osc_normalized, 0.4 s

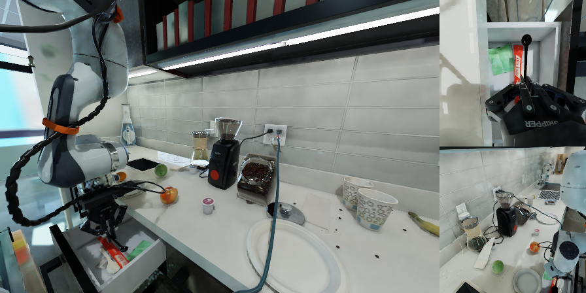R 257 100 -63, 0 -25 -97, -100 3 -1, 11. Camera 91 -410 355, 85 48 -21, 50 -86 4

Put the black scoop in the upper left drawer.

[0.002, -0.001, -0.160, 0.003, 0.004, 0.001, 0.99]
